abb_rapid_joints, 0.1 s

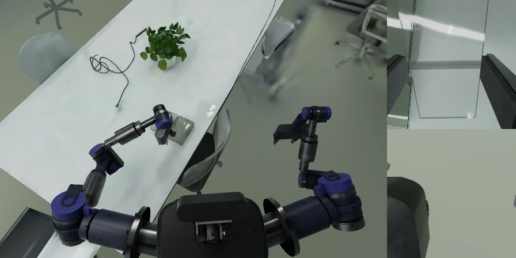R joints 119 -69 -68 -106 13 139 -3, 421 -470 117, 2 -1 -100, -1 -100 1, 90. L joints 32 76 -33 -84 -56 105 38, 493 179 97, 0 0 -100, -94 33 0, 51. Camera -91 33 1286, 47 0 -88, -5 -100 -2
T_ROB_R: MoveAbsJ [118.5,-68.8,-68.2,-105.5,12.8,138.6,-3.3], vmax, fine, tool0;
T_ROB_R: g_MoveTo 89.5;
T_ROB_L: MoveAbsJ [31.8,75.5,-32.9,-84.4,-56.1,105.5,38.4], vmax, fine, tool0;
T_ROB_L: g_MoveTo 51.2;

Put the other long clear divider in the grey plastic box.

T_ROB_R: MoveAbsJ [118.3,-68.7,-68.0,-105.5,12.9,138.5,-3.4], vmax, fine, tool0;
T_ROB_L: MoveAbsJ [31.0,76.3,-33.0,-83.3,-56.4,106.0,38.1], vmax, fine, tool0;
T_ROB_L: g_MoveTo 44.7;
